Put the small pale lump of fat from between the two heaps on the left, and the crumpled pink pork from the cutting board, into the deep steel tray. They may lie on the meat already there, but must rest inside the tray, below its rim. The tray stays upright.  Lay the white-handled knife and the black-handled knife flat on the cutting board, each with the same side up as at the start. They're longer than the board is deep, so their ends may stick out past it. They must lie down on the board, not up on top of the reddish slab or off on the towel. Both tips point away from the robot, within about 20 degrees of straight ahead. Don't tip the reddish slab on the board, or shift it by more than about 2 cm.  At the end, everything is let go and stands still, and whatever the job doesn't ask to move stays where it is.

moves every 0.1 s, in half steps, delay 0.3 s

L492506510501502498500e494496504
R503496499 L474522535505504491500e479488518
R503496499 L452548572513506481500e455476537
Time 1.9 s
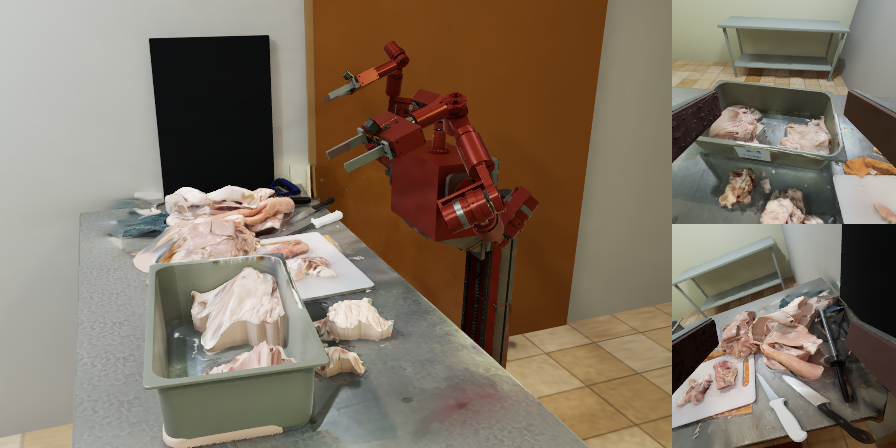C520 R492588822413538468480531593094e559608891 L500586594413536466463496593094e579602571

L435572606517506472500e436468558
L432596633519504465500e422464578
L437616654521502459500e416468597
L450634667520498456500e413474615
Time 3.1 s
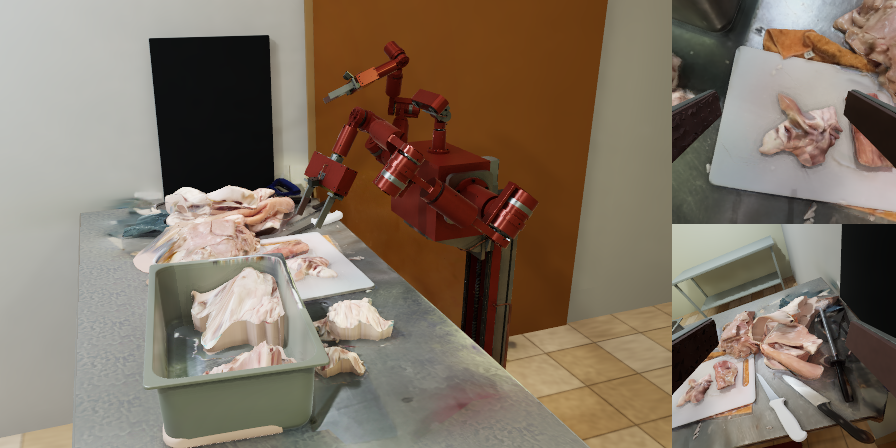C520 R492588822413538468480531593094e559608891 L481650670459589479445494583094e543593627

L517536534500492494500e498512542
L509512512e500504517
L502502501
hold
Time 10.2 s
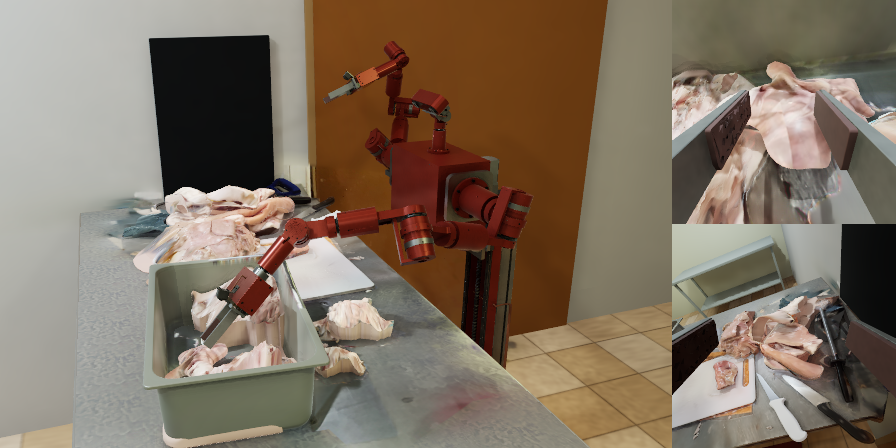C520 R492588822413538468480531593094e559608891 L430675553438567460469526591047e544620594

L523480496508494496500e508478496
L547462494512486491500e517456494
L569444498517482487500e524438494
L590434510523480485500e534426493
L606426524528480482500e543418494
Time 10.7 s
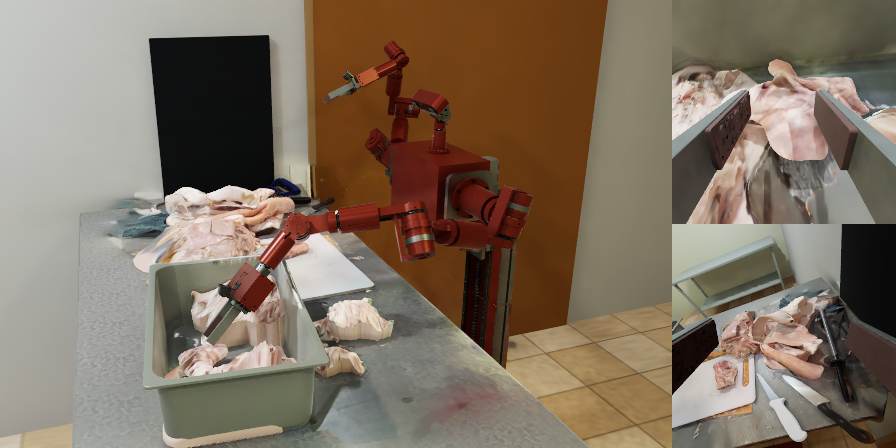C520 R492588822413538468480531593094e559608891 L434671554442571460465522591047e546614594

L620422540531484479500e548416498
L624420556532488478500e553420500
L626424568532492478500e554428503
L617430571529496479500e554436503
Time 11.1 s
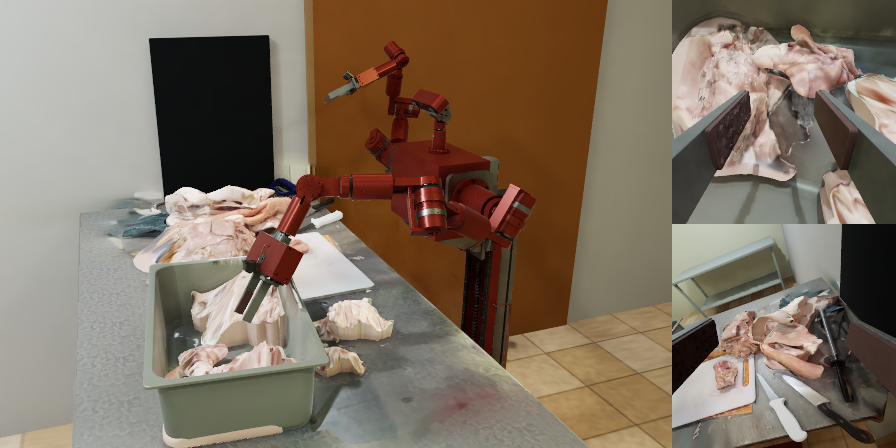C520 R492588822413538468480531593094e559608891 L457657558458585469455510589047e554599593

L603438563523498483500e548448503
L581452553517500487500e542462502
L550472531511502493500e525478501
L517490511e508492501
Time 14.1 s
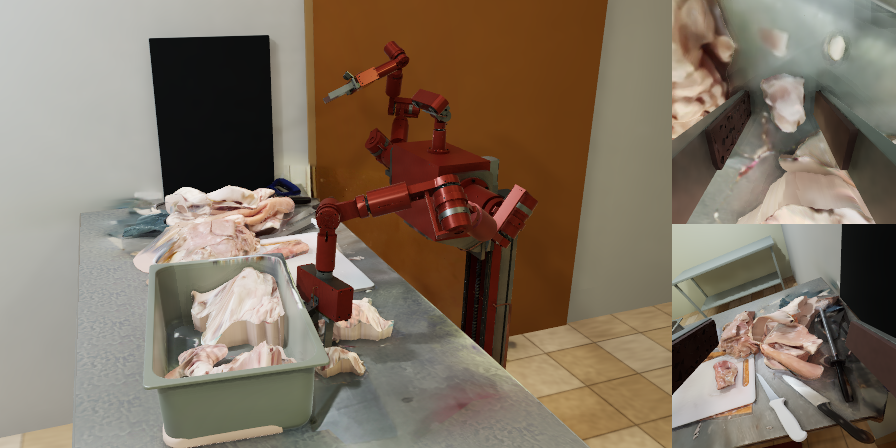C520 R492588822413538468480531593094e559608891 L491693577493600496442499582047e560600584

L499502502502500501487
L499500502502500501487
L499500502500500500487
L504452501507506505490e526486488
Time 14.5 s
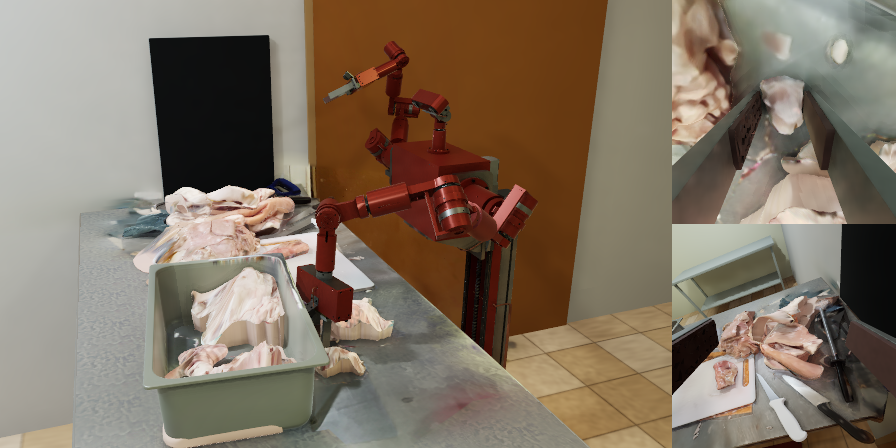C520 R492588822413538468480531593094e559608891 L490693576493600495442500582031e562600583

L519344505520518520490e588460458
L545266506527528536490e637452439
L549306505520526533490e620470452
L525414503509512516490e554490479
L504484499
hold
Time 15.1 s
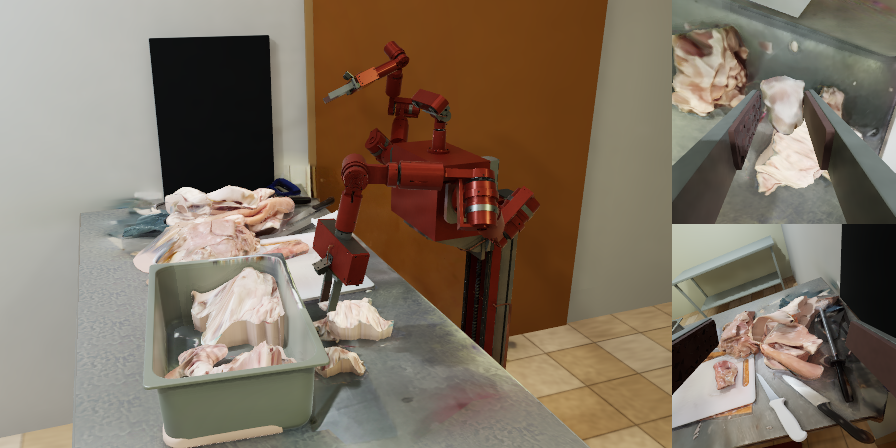C520 R492588822413538468480531593094e559608891 L496661578478597512457479588031e577594577

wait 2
L457484478485504512490e482492515
L362442435450516533490e439482544
L299400420426528545490e408480571
L339408452439526533490e422488563
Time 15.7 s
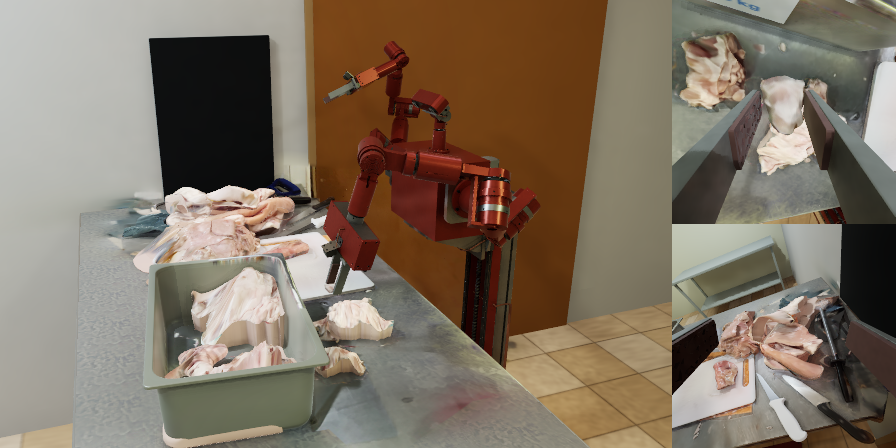C520 R492588822413538468480531593094e559608891 L497654577472595513461476589031e581593576

L431458485474512514490e464496529
L485494499495502502490
hold
hold
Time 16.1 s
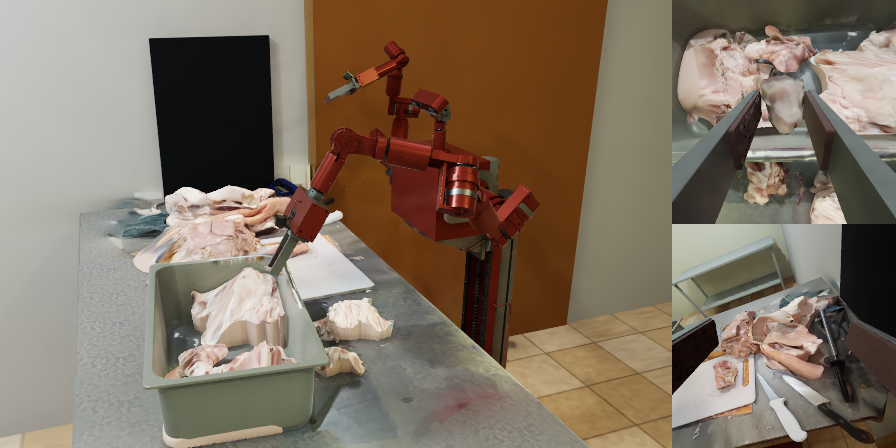C520 R492588822413538468480531593094e559608891 L465638565450585482479508597031e568590586

hold
L488528498504496499490e487510502
L458600491512488496490e452542508
L437678481517478494490e418580515
L436720483520472492490e409606522
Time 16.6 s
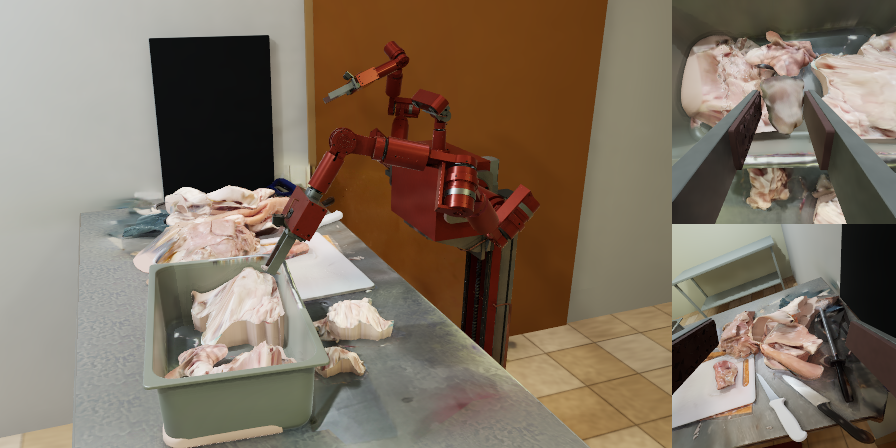C520 R492588822413538468480531593094e559608891 L464639565449584482479508597031e566592587

L450704486515476495490e423606525
L472640494508484496490e453574517
L490556498503494499490e483530506
L498512499
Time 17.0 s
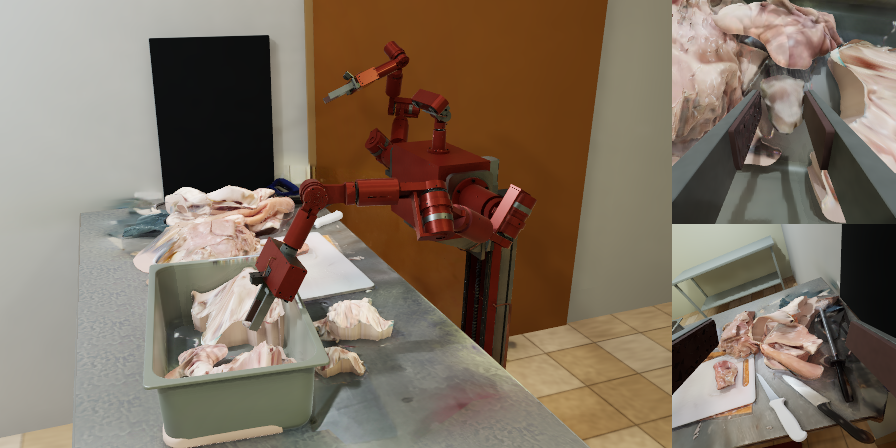C520 R492588822413538468480531593094e559608891 L453674561455588484463498593031e553606589

hold
hold
hold
R500500500500500500476 L500500500500500500514
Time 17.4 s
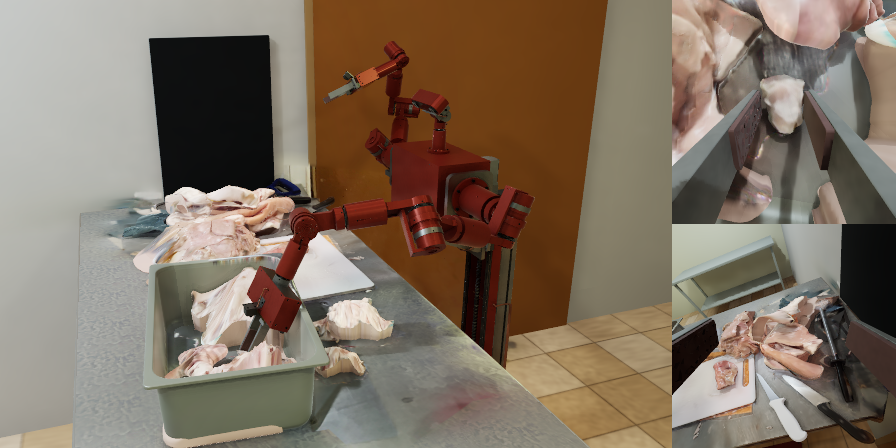C520 R492588822413538468480531593094e559608891 L450687560456589484458496591031e548614591

R502500501500500500476 L500500500500500500511
R500500500500500500490
hold
hold
hold
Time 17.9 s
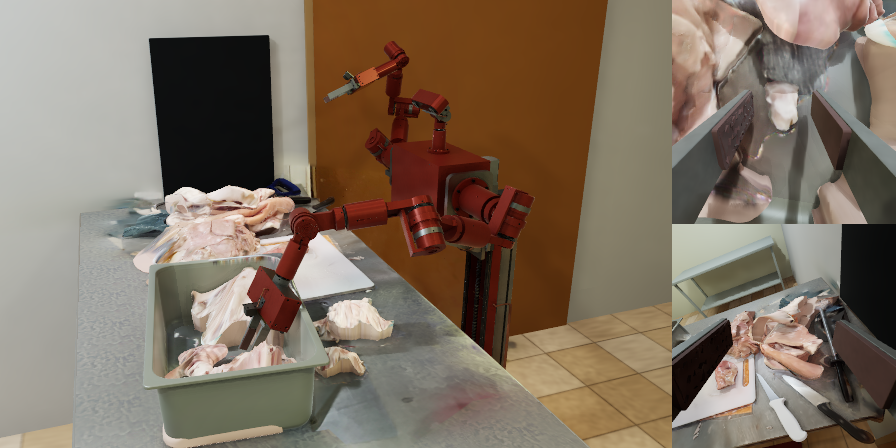C520 R492588822413538468480531593073e559608891 L450687560456589484458496591042e548614591

L506474502e508482496
L522410510e527444495
L544344518e551404493
L565312522e568390495
L570330524e571404498
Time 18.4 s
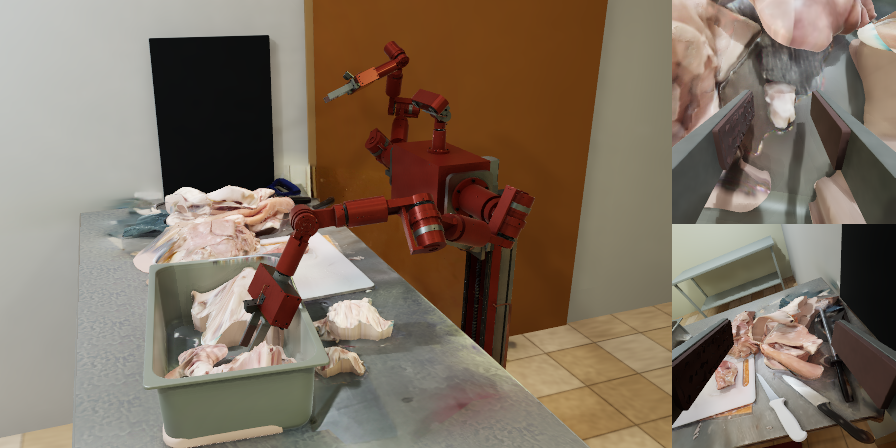C520 R492588822413538468480531593072e559608891 L452679562457589484459496591042e551608591

L551388517e551440500
L523454506e522476499
L506492500
hold
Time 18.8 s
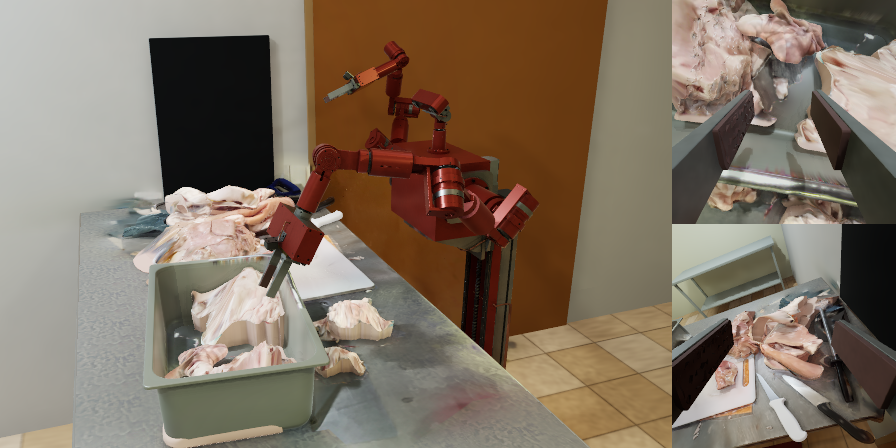C520 R492588822413538468480531593072e559608891 L463648566456588484459496591042e561592591

hold
hold
R497504497503500499500e498496499
R487514489508498495500e498486495
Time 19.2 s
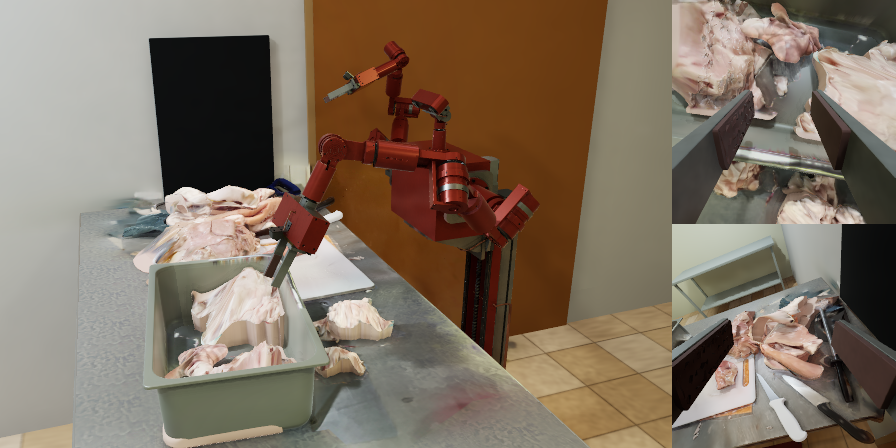C520 R492588822413538468480531593072e559607891 L465645566456588484459496591042e563590591

R475530476517494489500e493470489
R464548465525492484500e485456484
R456564456532490478500e477442477
R455580449536486473500e469434469
R455598447537480469500e460430464
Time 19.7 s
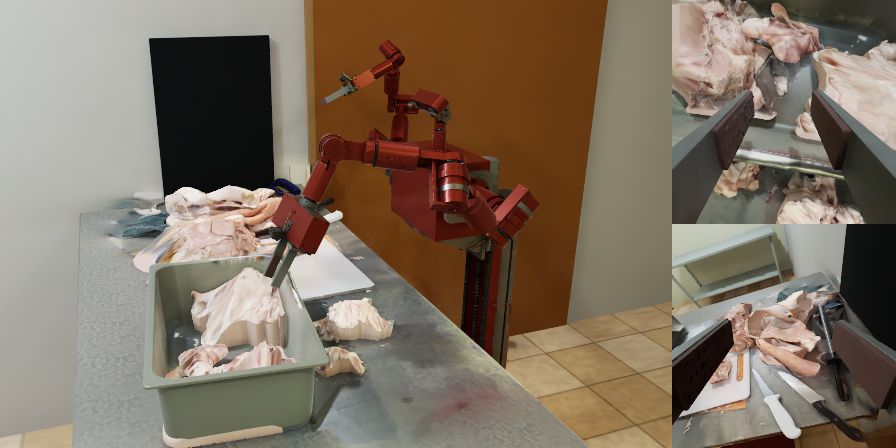C520 R488592819416545470479524595072e557603889 L465645566456588484459496591042e563590591

R462616448540478466500e447430457
R472628449541474464500e435430451
R486638452538472461500e426436445
R498644459535470457500e417444442
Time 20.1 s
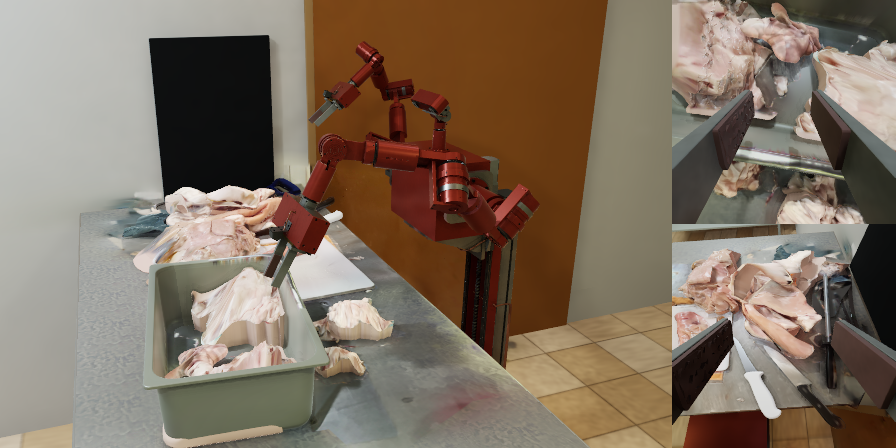C520 R479610808431568475470504595072e550590882 L465645566456588484459496591042e563590591

R514644467533468457500e412454438
R529638474528470459500e411466440
R539628480525472460500e413478441
R545614487520474463500e416488444
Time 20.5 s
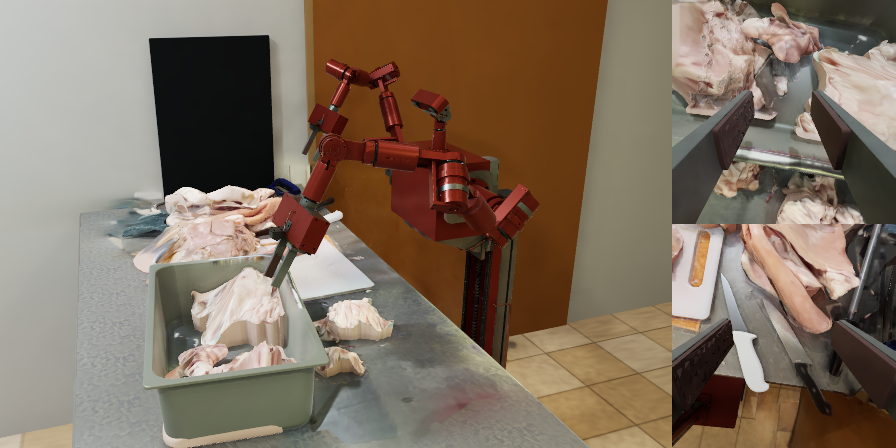C520 R477639798458590485448490585072e535577871 L465645566456588484459496591042e563590591

R548596492516476468500e428498452
R544576497512480473500e442502462
R534554500508486479500e457504472
R522530499505492487500e476502483
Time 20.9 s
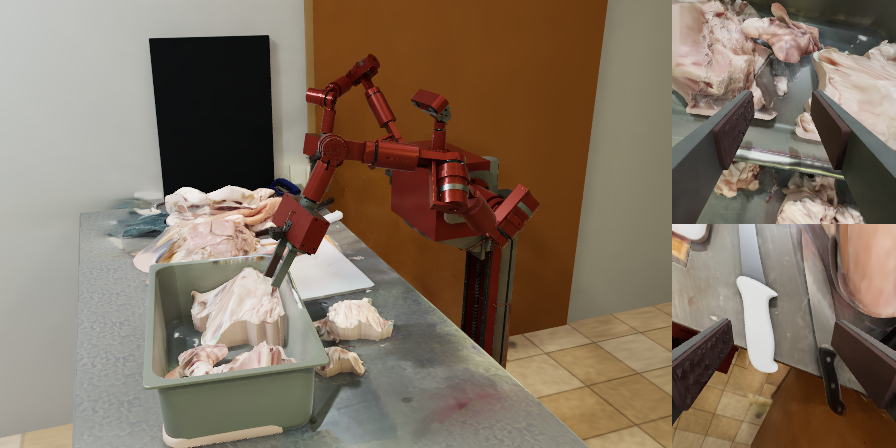C520 R485665795487599495430494571072e518573860 L465645566456588484459496591042e563590591

R509512499e490500492
hold
hold
hold
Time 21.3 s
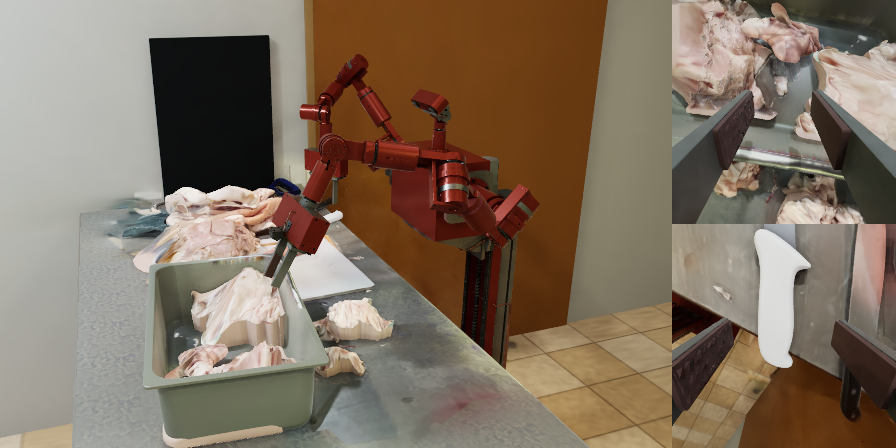C520 R491674794500600500423500564072e510573854 L465645566456588484459496591042e563590591

hold
R496522501499502502500e489504496
R494572500e459516483
R504606499e436526472
R513588500e446524474
R508538501e475512487
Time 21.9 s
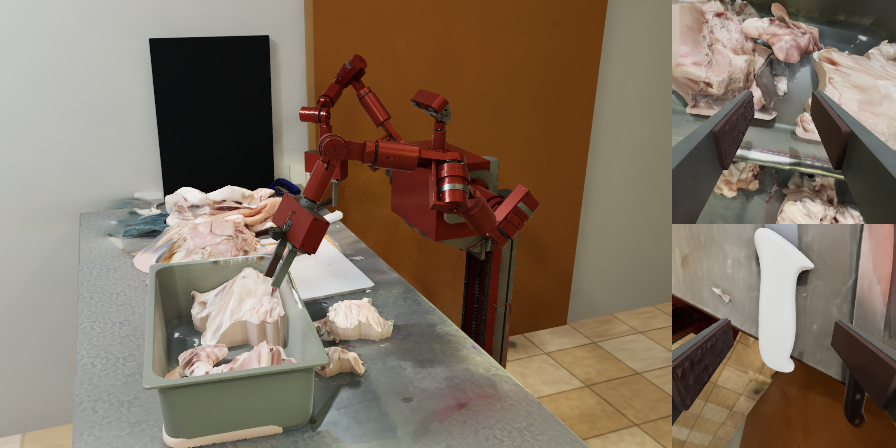C520 R491679794500600500423500564072e507574853 L465645566456588484459496591042e563590591

R503508499
hold
hold
hold
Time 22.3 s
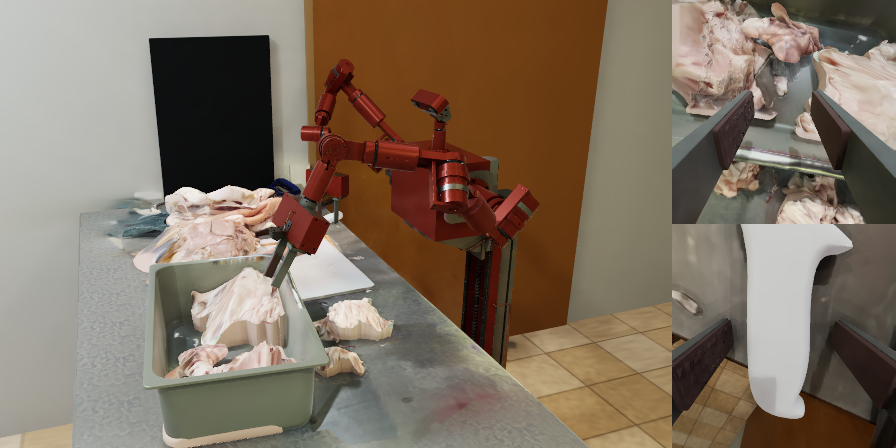C520 R492692794500600500424500564072e499578850 L465645566456588484459496591042e563590591

hold
R500500500500500500460
R500500500501500498460
R500500500500500500460
R500500500500498500460
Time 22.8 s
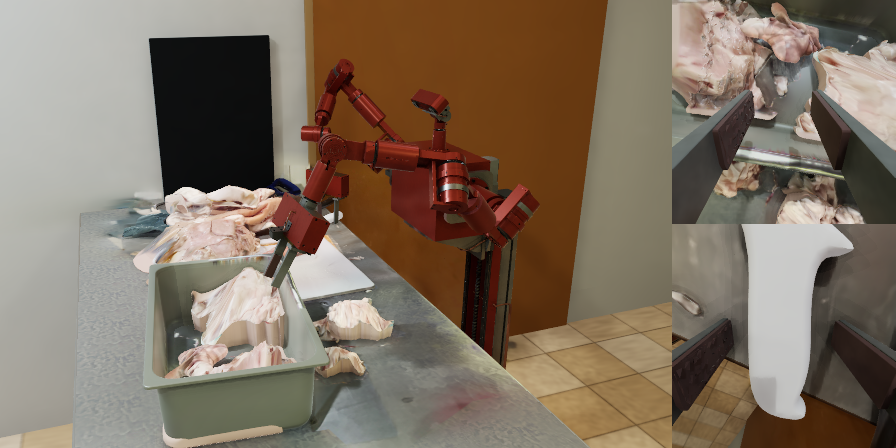C520 R492692794500600500424500565064e499577849 L465645566456588484459496591042e563590591

R500500500500500500460
R500500500500500500460
R492494493e498498493
R476482468501506504490e493488468
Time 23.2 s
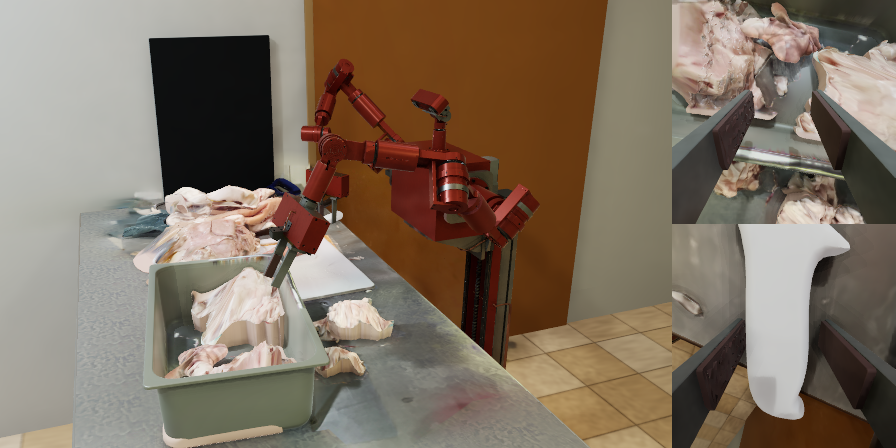C520 R492692794500600500423500564052e499577849 L465645566456588484459496591042e563590591

R459466432501512509490e489478432
R454452394501512509490e487472402
R464446361499514508490e490472377
R488444334495514507490e499478363
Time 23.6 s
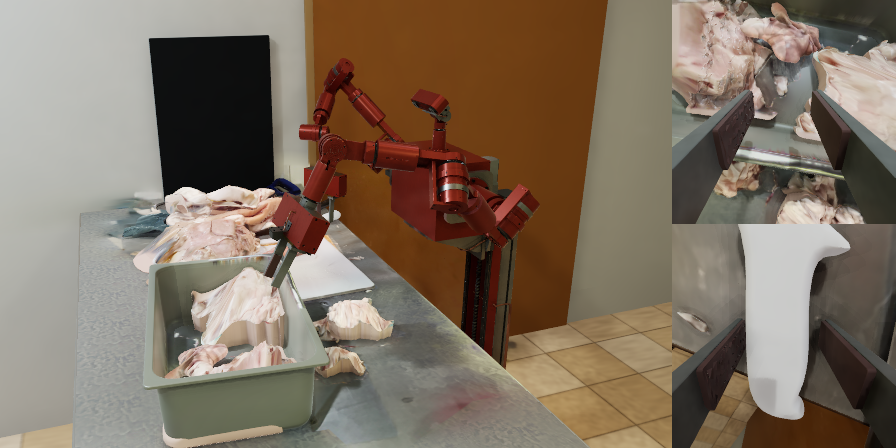C520 R488690789498600500425498566052e498576844 L465645566456588484459496591042e563590591

R520448318493510502490e507486358
R550458316491508497490e516496359
R575468329492506493490e520506371
R585478356493502491490e524512389
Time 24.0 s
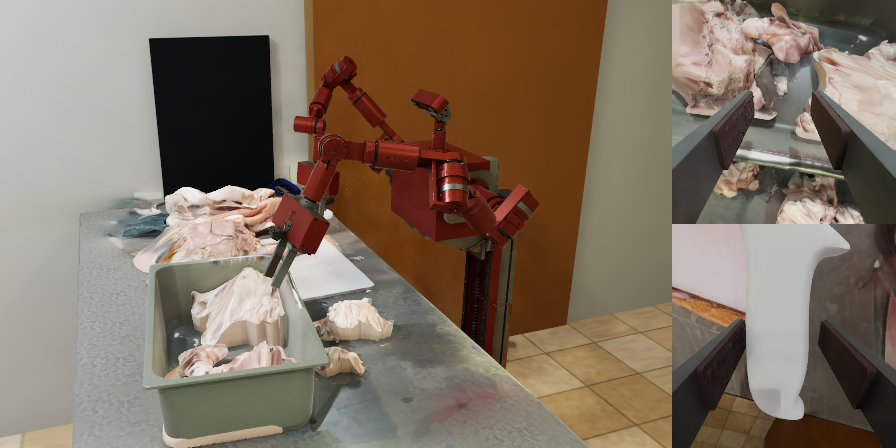C520 R483677753492600497434497575052e498571816 L465645566456588484459496591042e563590591

R578488392495502492490e522512416
R551494438498502495490e514510450
R519498477e505504481
hold
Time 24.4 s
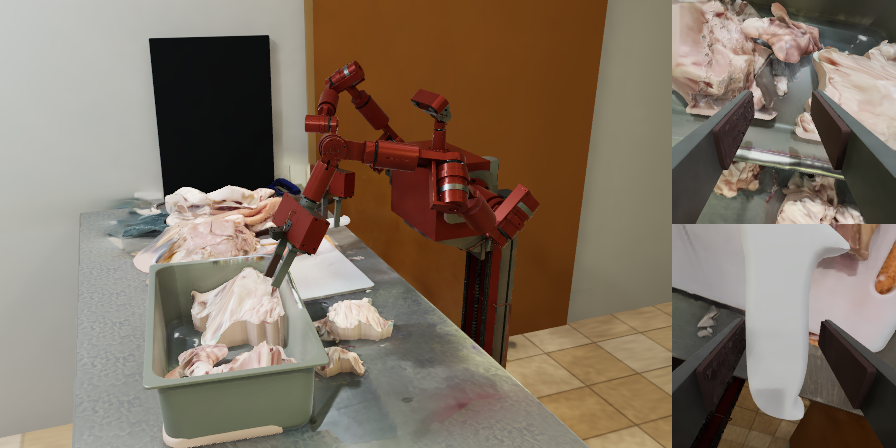C520 R497671724497600492436504577052e501571795 L465645566456588484459496591042e563590591

hold
hold
hold
R490538488505506498490e491522467
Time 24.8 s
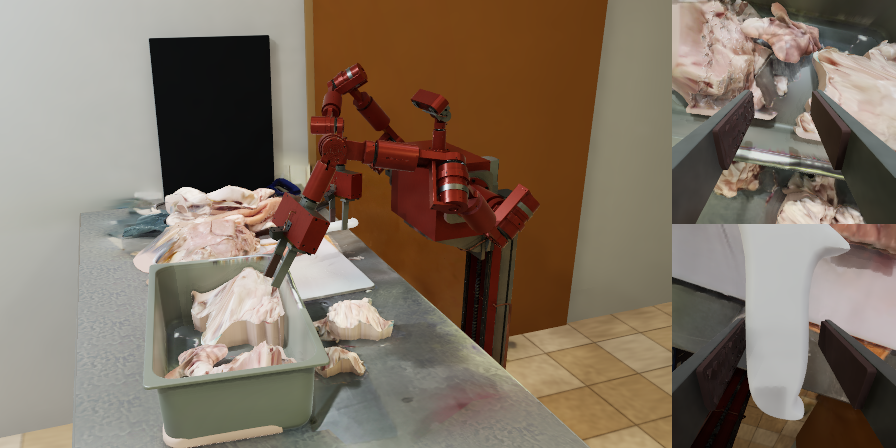C520 R502671719498600491437506577052e502574787 L465645566456588484459496591042e563590591

R472608466515516495490e481566408
R475624463516516497490e484576398
R494568483509506499490e497542445
R499514496
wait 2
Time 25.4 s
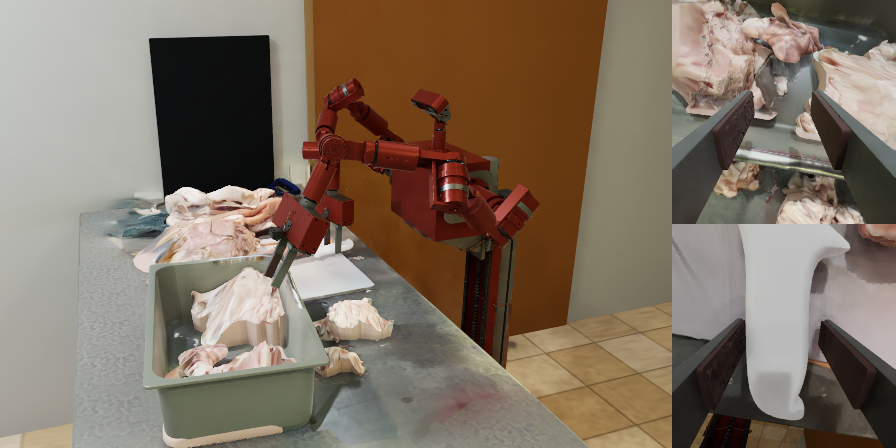C520 R497689714500600500444500583052e499583775 L465645566456588484459496591042e563590591

hold
R500488500500500500514
R500476500500500500512
R500472500500500500508
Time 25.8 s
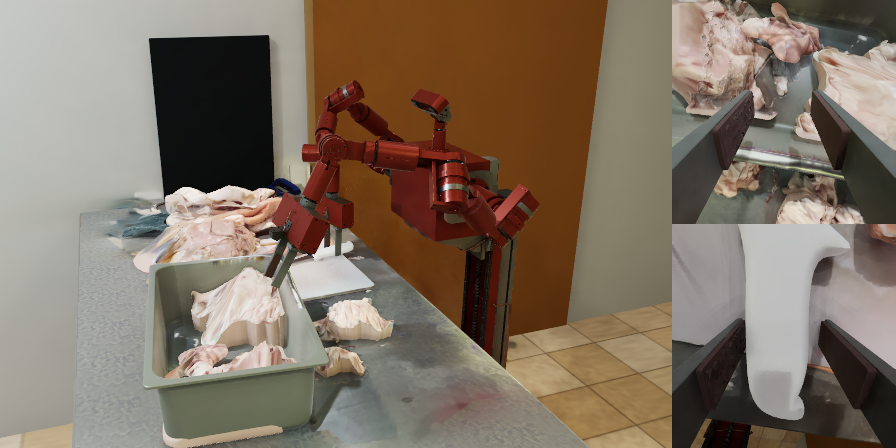C520 R497690713500600500444500583052e500584774 L465645566456588484459496591042e563590591

R500472500e485506512
R500472500e481508512
R497484501
R498496499
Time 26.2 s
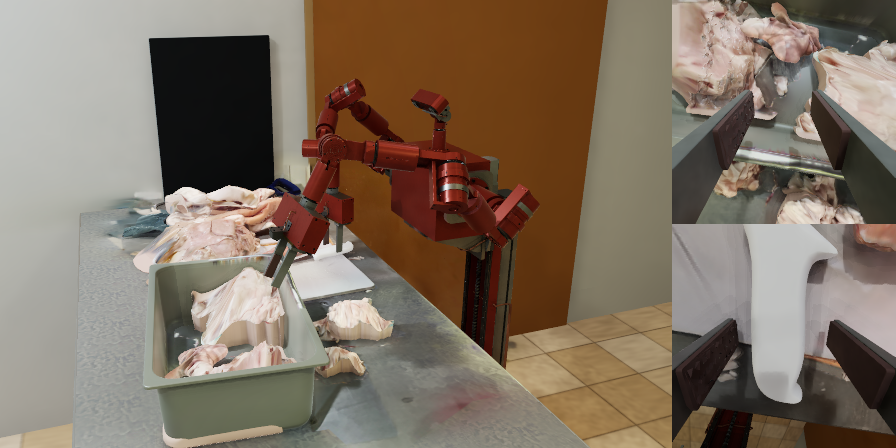C520 R497685713500600500444500583065e500582775 L465645566456588484459496591042e563590591

hold
hold
hold
R490496509501500503500e501494504
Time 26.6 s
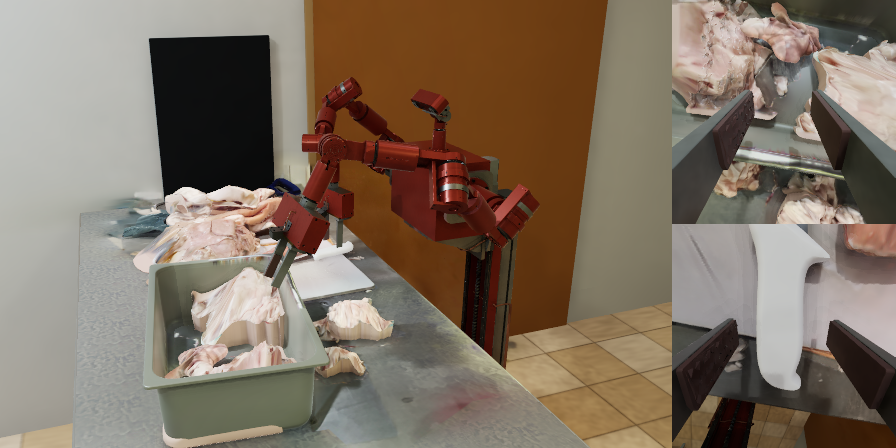C520 R497682713500600500444500583064e498583777 L465645566456588484459496591042e563590591

R460484532502498507500e499482525
R421466565504498512500e498468552
R393448601506498517500e499454578
R378434636508496520500e506446605
R379424669510496519500e515444627
R394420696512496515500e527448646
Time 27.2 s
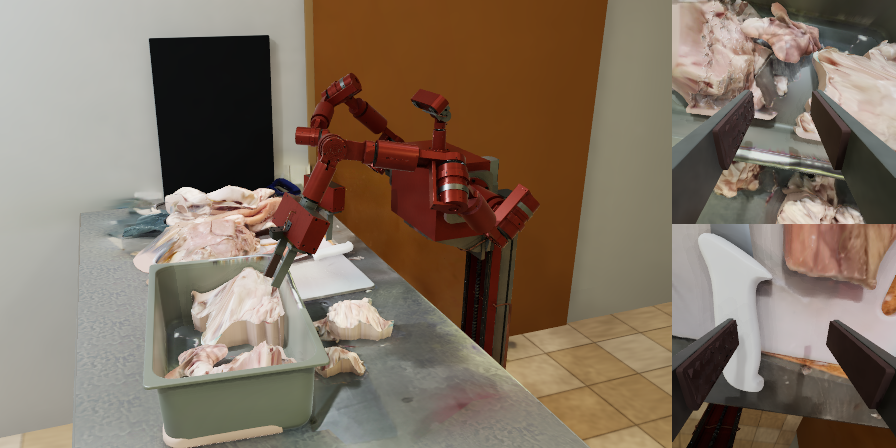C520 R486677723494600502443495582064e498578785 L465645566456588484459496591042e563590591

R421426716509496510500e541458662
R452442725507496505500e552472672
R487464721505494498500e561494676
R519490705499490491500e567516672
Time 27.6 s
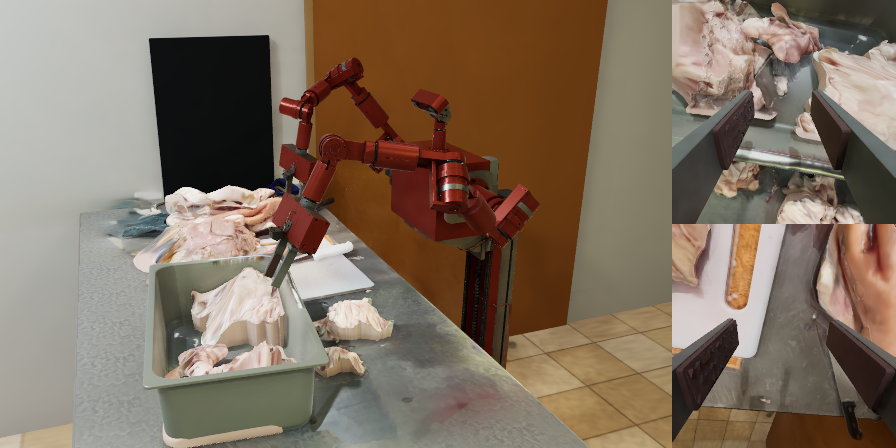C520 R462662761482598509440482578064e502568812 L465645566456588484459496591042e563590591

R545516680494486487500e572536665
R563536649491482484500e566556650
R574552612487478483500e560570633
R576560577485476484500e551576610
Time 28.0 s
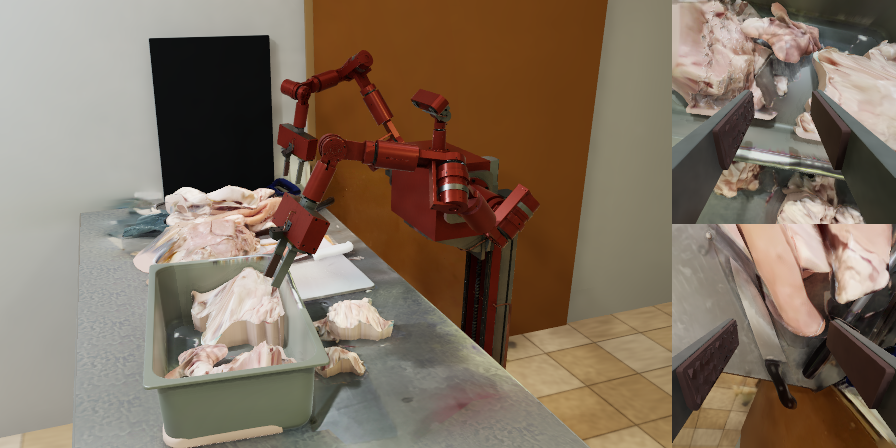C520 R462657806485598510434482573064e515568848 L465645566456588484459496591042e563590591

R569560549484474486500e542574590
R558554528485476488500e531568567
R544540514488482491500e520552545
R526524505491490495500e512532526
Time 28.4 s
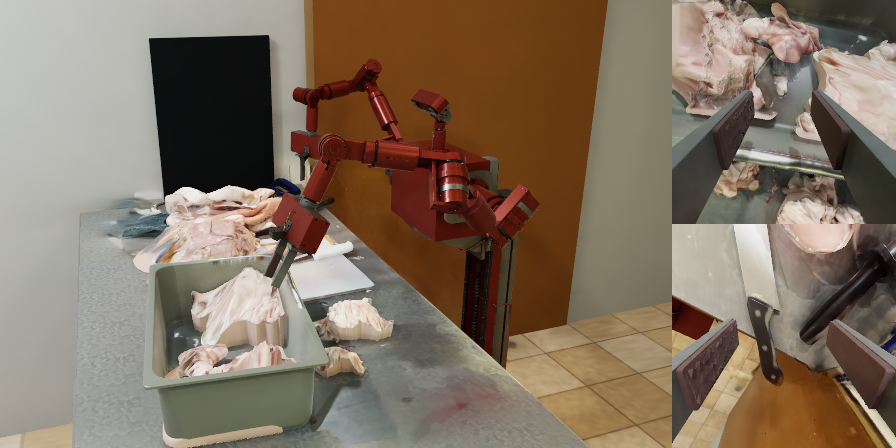C520 R477668828496600500421497561064e526581874 L465645566456588484459496591042e563590591

R510508502e503512510
hold
hold
hold
